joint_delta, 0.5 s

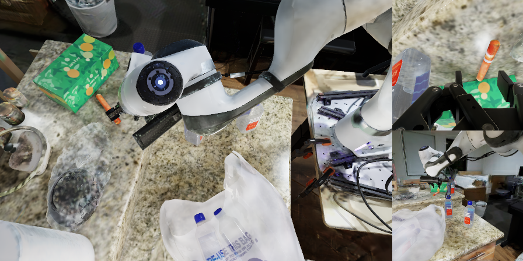R joints 2 33 15 -81 -46 126 82, 790 89 214, 41 -39 -82, 69 72 0, 49. Camera 582 451 808, 2 -44 -90, -100 -7 1

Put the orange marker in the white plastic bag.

R550584476608468462540499
